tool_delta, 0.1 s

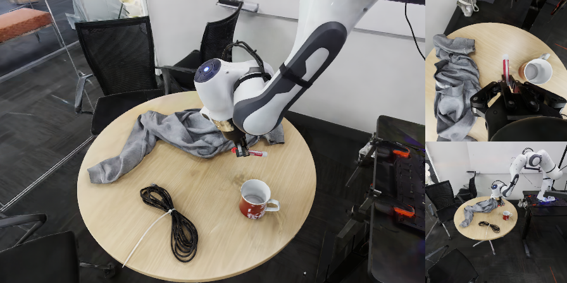R 99 596 544, 34 93 16, 4 15 -99, 16. Camera 756, -1 71 70, 100 1 0

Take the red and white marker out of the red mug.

R472485531495516477484
